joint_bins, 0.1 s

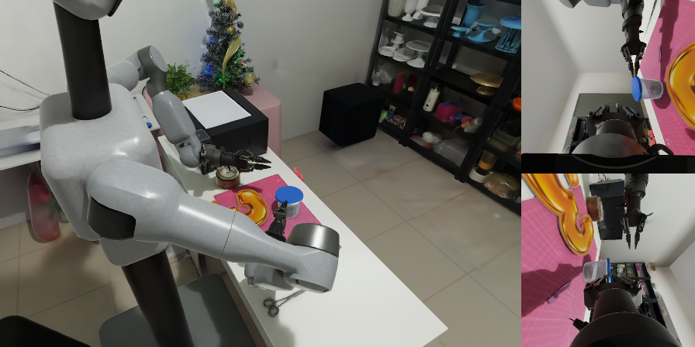R joints 6 53 -109 93 -1 -22 57, 486 6 99, 70 70 -10, 7 8 99, 13. L joints -19 -33 113 -103 10 18 -59, 485 135 188, 76 -65 0, 0 0 -100, 23. Camera 20 -681 926, 36 68 -64, 88 -47 0

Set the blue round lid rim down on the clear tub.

128 128 128 128 128 128 128 34 128 128 128 128 128 128 128 68
